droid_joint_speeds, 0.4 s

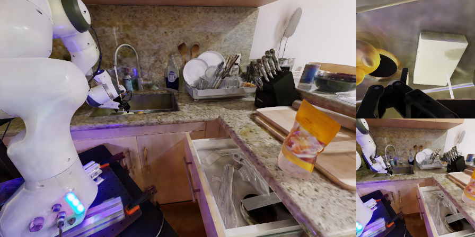R joints 65 48 -13 -108 -21 179 42, 423 568 62, 35 24 -90, -57 82 0, 88. Camera 39 -424 513, 61 64 -46, 72 -69 -1

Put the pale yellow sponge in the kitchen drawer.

[-0.04, 0.11, 0.05, 0.12, 0.04, -0.03, -0.01, 0.00]
